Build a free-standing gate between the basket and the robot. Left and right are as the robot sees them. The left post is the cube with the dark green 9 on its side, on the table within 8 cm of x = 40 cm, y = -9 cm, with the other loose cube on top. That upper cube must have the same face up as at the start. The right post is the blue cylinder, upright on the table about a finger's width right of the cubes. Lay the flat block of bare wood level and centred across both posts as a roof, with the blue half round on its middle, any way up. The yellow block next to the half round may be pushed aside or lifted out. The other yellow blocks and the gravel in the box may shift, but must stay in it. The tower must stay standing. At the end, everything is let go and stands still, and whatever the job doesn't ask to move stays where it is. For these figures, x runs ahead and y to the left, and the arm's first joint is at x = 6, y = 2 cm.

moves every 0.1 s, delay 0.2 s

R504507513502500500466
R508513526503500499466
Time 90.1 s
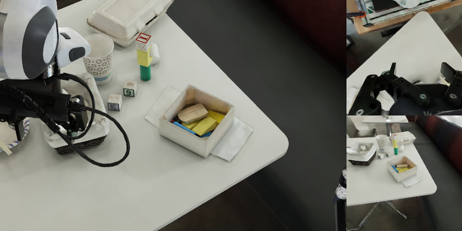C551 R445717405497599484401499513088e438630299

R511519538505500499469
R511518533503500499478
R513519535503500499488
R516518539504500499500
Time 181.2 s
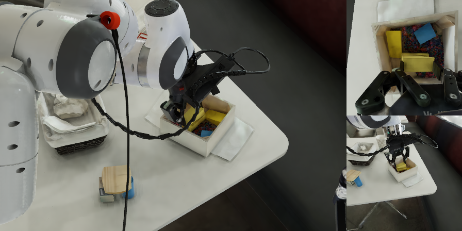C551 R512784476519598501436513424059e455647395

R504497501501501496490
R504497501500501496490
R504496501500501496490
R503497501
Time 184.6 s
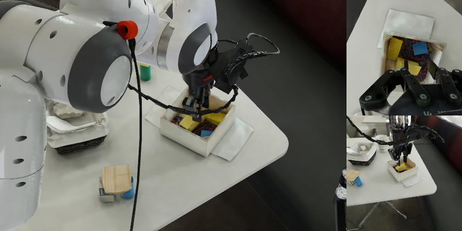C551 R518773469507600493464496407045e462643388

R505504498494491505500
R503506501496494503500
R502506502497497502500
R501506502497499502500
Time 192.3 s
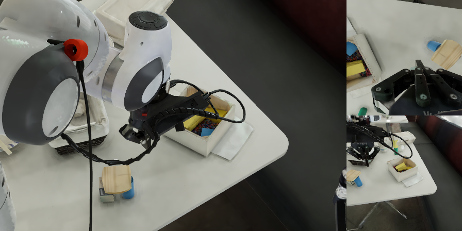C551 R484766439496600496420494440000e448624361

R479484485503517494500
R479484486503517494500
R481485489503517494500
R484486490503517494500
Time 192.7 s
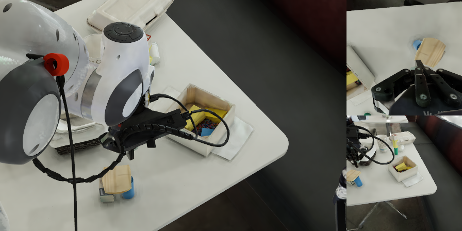C551 R476765432498600497411497455000e444622352

R489487495503513495500
R495492499503508496500
R499496503503505497500
R502499506502503497500
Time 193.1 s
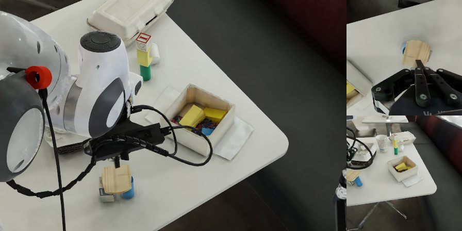C551 R471765427501600498406500467000e441621347

R503500507502503497500
R503500509501502497500
R504501509501502497500
R504502510501502497500
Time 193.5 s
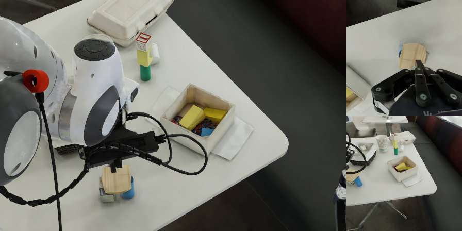C551 R469767425501600499405501469000e440621346

R505502511501502498500
R506500511
R507498512
R507496513
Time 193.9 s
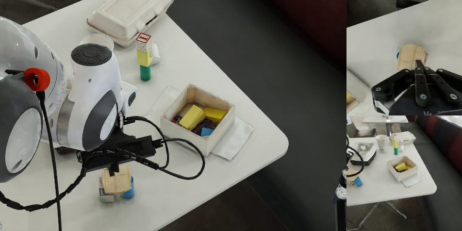C551 R468769424501600499405501470000e441621347

R507495513
R507495513
R507495513
R507495512
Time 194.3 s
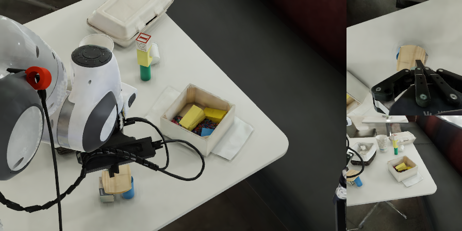C551 R468769425501600499404501471000e441621347

R505496509
R504498505
R502500502
hold
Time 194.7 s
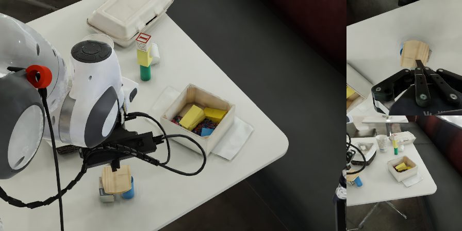C551 R470767428503600501404503471000e441621348

R500500498
R499500498
R498499498
R498499498
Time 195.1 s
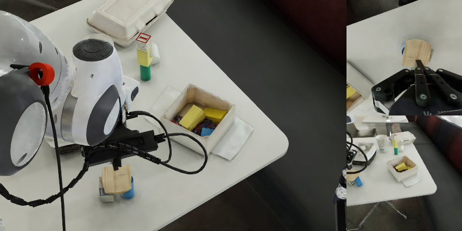C551 R470768428503600500404503472000e441621349

R498499498
R499499498
hold
hold
hold
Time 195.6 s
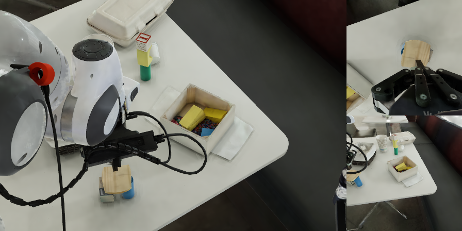C551 R470768428503600500404503471000e441621349

hold
R510488508500496500540
R520477516500493500540
R531480525500485501540
R537488529499480502533
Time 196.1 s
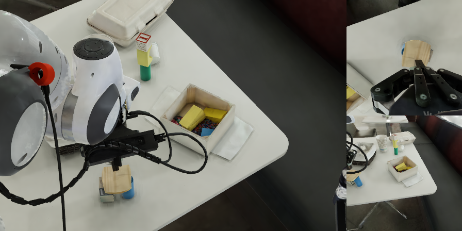C551 R471766429503600499405503470012e442621349

R529497522499483502525
R529507523498482503517
R530512526497479504508
R525512522498483504500
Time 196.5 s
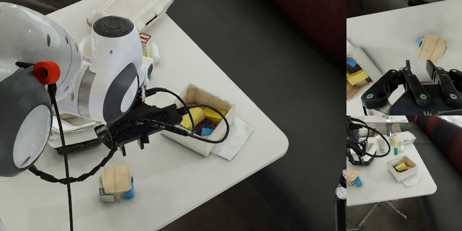C551 R480761435504600500410503456042e443621350

R529512526498482504500
R532513529498480504500
R525511524498483504500
R528512527498482505500
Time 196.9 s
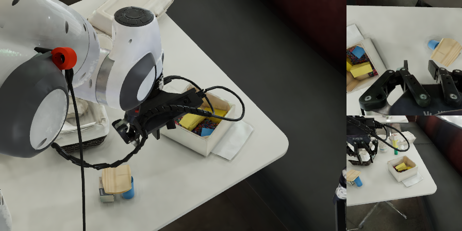C551 R489762442503600497421501439046e447624359

R531513529498480505500
R525512524499484504500
R528512527498482504500
R530513529498480505500
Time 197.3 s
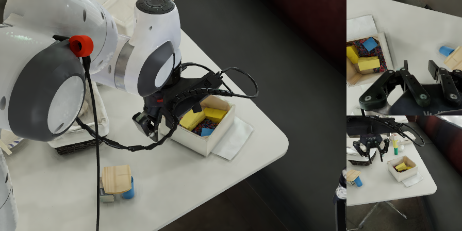C551 R498762448502600495433498426046e451627367

R524512525498483504500
R527513528499482504500
R529514531498479505500
R523513526499483504500
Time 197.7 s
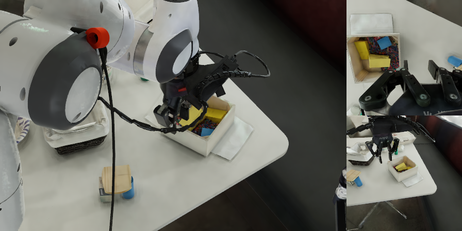C551 R506763454502600493446495416046e455631374

R524514527499483504500
R523515526498483504500
R522514525498483504500
R517513520499487503500
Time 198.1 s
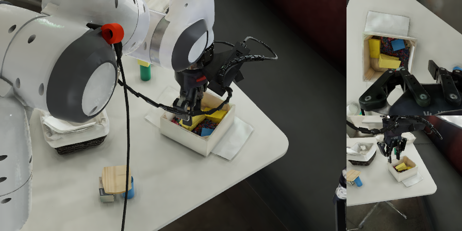C551 R513764460502600491459493409046e458635379

R513518516499490503500
R509521512500492503500
R507523510500493503500
R506522508500493503500
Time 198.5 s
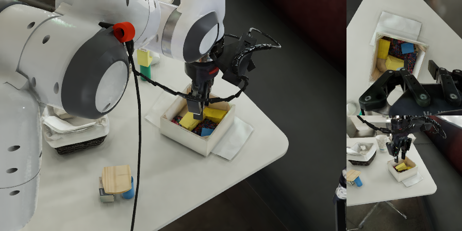C551 R518766465502599489470491405046e462639384

R505521508500494502500
R505519508501494502500
R504519508501495502500
R504519508501495502500
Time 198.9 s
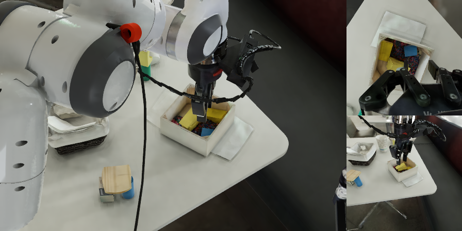C551 R520769466502599488473489404046e463642387

R504517507501495502500
R502514507501496502500
R501512506502496502500
R501511505502497502500
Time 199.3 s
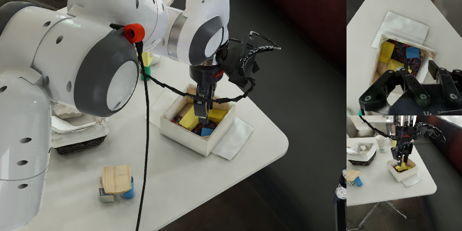C551 R520771466503599488475489404046e464643388

R500510504502497502500
R500510504502497502500
R501510504502498502500
R501508504
